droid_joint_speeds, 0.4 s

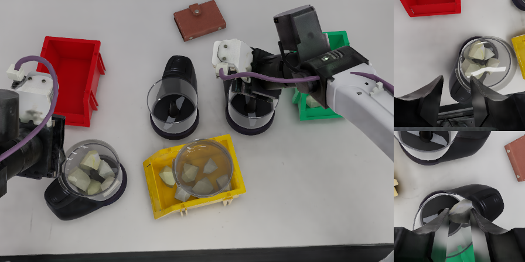R joints 23 102 75 -28 -30 -57, 385 -76 125, 27 66 -70, 96 -11 27, 31. L joints -11 55 53 -50 0 -1, 230 262 173, 57 -11 -81, -18 -98 0, 40. Camera -1 13 868, 36 0 -93, -1 -100 0

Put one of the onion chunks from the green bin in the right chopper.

[0.00, 0.11, 0.01, 0.01, 0.00, 0.00, 0.67, 0.00, 0.00, 0.00, 0.00, 0.00, 0.00, 0.53]
